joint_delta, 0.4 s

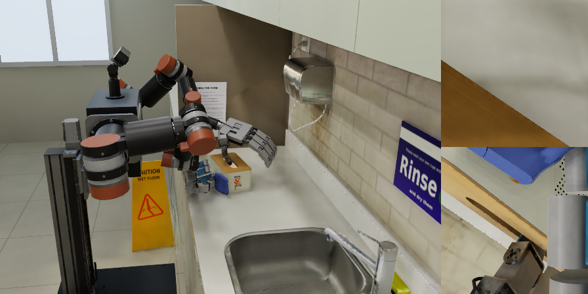R joints 5 97 123 99 108 26 68, 392 -27 56, 98 19 0, 19 -98 -1, 0, tips -98 -79 125, -88 -94 123, -50 -87 90, -26 -103 88. L joints -46 108 -159 86 -43 -47 93, 520 46 109, 18 36 -92, 98 -18 12, 142, tips -103 39 146, -158 206 126, -126 219 128, -95 235 127. Camera 173 -1768 840, 13 93 -34, 99 -14 0

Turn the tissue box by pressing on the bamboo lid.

R494497506491488491508500t501500500i500501499m500500500r500500500 L500500500500500500500502t500500500m500500500
